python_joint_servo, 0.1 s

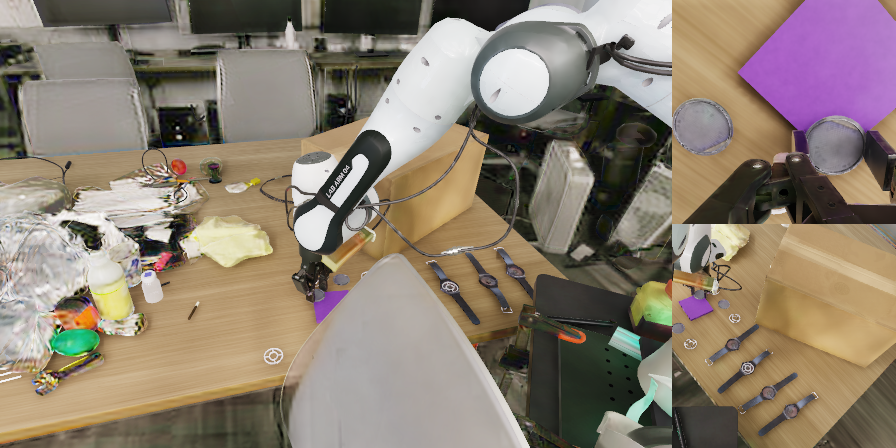R joints -5 63 -5 -89 5 151 0, 648 -102 22, 0 1 -100, 17 98 1, 39. Camera 309 544 700, 35 -76 -55, -90 -43 3
arm.servo_j([-0.083, 1.091, -0.085, -1.548, 0.086, 2.638, 0.007])
arm.gripper.move(0.039)

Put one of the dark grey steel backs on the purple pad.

arm.servo_j([-0.083, 1.092, -0.085, -1.548, 0.086, 2.641, 0.007])
arm.gripper.move(0.000)
